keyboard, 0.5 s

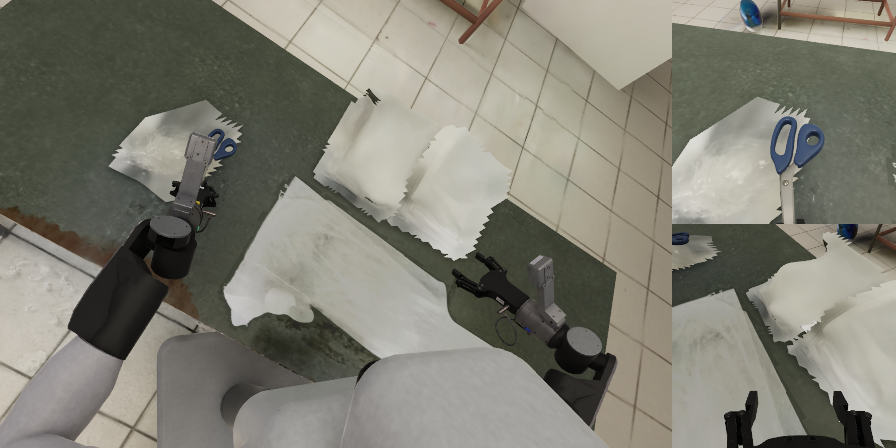R 593 750 209, -43 57 70, 85 -1 53, 70. L 10 849 360, 13 69 71, 98 -1 -18, 11. Camera 959, 33 89 32, 94 -35 0

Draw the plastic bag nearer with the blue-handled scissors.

L> d54 f76 s3 i3 e12 l1 x11
